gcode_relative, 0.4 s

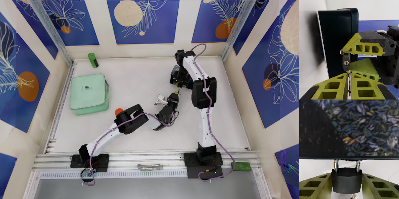R 444 -222 87, -1 0 -100, -38 -93 1, 31. L 386 -188 83, 93 -35 7, -7 3 100, 1. Camera -186 -37 961, 52 1 -86, -1 -100 -2

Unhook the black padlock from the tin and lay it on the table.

T1 G91 G1 X0.0 Y0.0 Z0.0 A0.0 B0.0 C0.0 S0.0
T2 G91 G1 X5.9 Y-2.3 Z2.3 A0.0 B0.0 C0.1 S0.0
